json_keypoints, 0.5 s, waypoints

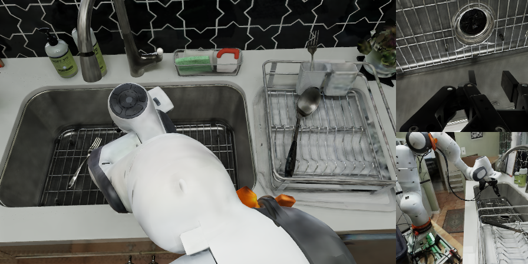R 586 -263 35, 36 -20 -91, 79 59 18, 39. Camera 138 -32 778, 37 -38 -85, -74 -67 -2
{"arm": {"points": [542.9, -238.9, 144.6, 562.7, -280.2, 29.9, 608.7, -245.6, 40.3]}}

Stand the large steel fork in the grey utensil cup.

{"arm": {"points": [679.5, -141.0, 55.2, 677.2, -159.4, -66.9, 728.9, -133.9, -57.8]}}
